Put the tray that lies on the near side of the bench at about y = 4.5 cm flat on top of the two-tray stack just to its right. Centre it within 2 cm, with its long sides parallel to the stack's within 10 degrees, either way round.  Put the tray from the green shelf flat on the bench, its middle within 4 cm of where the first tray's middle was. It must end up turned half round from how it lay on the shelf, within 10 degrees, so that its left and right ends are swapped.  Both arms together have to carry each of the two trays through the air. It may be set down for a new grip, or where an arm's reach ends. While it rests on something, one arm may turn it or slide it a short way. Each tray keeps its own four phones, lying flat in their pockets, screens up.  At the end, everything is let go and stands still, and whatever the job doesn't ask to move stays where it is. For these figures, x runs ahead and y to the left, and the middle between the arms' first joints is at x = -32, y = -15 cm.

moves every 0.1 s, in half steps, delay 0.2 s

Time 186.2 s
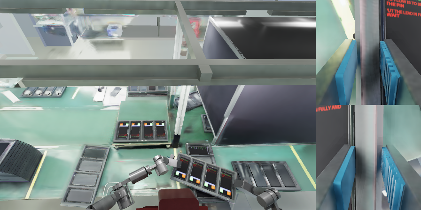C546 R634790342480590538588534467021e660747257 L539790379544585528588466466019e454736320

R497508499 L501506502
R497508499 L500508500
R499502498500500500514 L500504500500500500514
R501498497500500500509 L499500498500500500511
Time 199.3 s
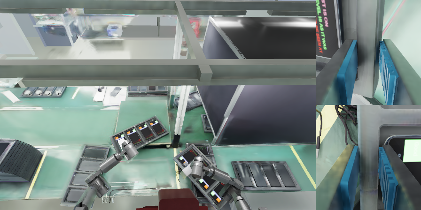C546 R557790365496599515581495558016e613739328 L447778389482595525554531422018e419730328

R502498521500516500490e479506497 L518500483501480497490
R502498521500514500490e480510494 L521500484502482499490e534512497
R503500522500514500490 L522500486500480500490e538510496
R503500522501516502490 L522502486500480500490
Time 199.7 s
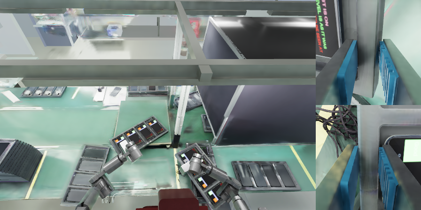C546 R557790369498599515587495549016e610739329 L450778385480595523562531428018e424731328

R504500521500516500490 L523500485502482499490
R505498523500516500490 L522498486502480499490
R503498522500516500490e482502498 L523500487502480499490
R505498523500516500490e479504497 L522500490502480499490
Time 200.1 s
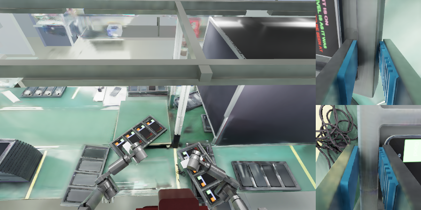C546 R558790374499599515592495540016e607738329 L455778382477595521570531435018e431732327

R505500523500516500490 L524500489502480499490
R507500522502516499490 L524498489502480499490
R507498522503516501490 L524500489502480499490e519486504
R508498523501516502490 L525500491502480499490e519482507
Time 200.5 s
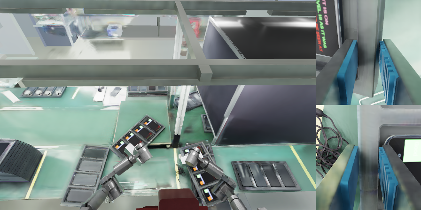C546 R560790379502599516596494528016e604737330 L461778379474595517578531446018e437731327

R508498523500516500490 L523498492500482500490
R509498525500516500490 L524498493500480500490
R511498524500516500490 L527500494502480499490
R510498522500516500490e486496500 L526500495502480499490
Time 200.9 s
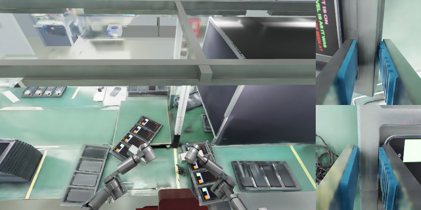C546 R562790384503599515598494516016e602736331 L466779377472595513585530456017e443729328

R510498522501516502490e486498500 L526498495502480499490
R513500523501516502490 L528498498502480499490e520470508
R514500522500516500490 L525500498502480499490e515468509
R506502513500510500490 L513496498502488499490
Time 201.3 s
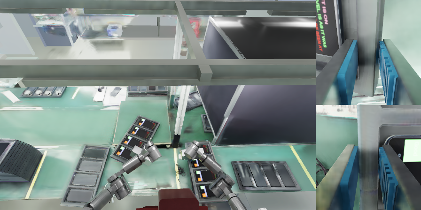C546 R565790389505599515600494505016e600734332 L472779376471595509590530469017e448726328

R499504503 L503496501
R500502500500500500514 L500496500500498500514
R500498500500500500511 L500496500500498500513
R499486498 L503486501
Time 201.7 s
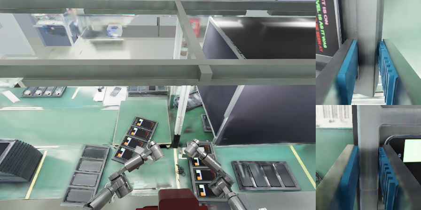C546 R566791391506599515600494501023e600733332 L473778376471595508592530474025e450722329

R498474497 L504476499
R499474498 L504476499e495476511
R497476499500500500540 L503476501500500500540e493476512
R499474498500500500540 L500472500501500502540
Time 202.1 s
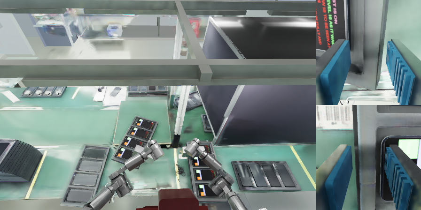C546 R566786391506599516600494501027e600731333 L474774375471595508592530474030e450720330

R499476498500500500524 L502476499500500500521
R500476500500502500507 L502476499
R500472500e489496502 L500472500
R498474501e490496499 L500476500
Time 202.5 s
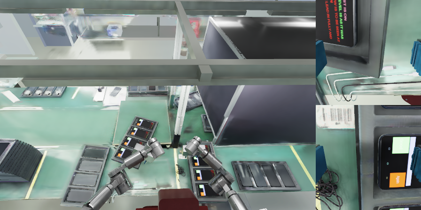C546 R566782391506599515600494501073e599730334 L474770376470595508592531474073e450716331

R497476499 L500476500
R499474498 L500474500
R500476500 L501476502
R498486501 L501488502
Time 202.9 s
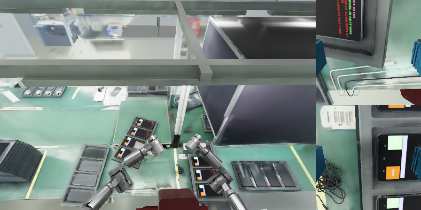C546 R566775391506599515600494500074e598727335 L474763376471595508592531475074e450713332

L500496500e493492504
Le493494504
hold
hold
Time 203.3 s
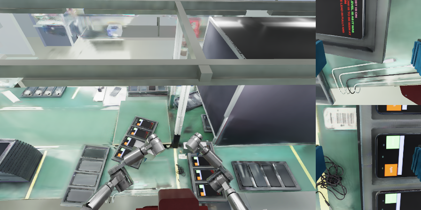C546 R565773391506599516600494500074e598726336 L474761376471595508592530474074e450711332

hold
L491508501498498497500e489504502
L465524509487498487500e459510508
L432538521477500472500e422512513
L407540530478498459500e388516512
